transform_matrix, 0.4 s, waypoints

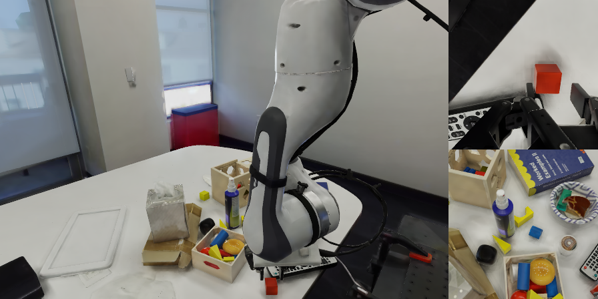R 419 39 56, 6 -9 -99, 77 64 -1, 46. Camera 155 523 610, 60 -71 -36, -77 -64 -3
matrix: -0.637 0.769 0.064 0.419 0.763 0.640 -0.089 0.039 -0.110 -0.008 -0.994 0.056; gripper: 0.046

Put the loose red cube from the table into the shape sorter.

matrix: -0.639 0.766 0.066 0.420 0.762 0.642 -0.087 0.037 -0.109 -0.005 -0.994 0.024; gripper: 0.045
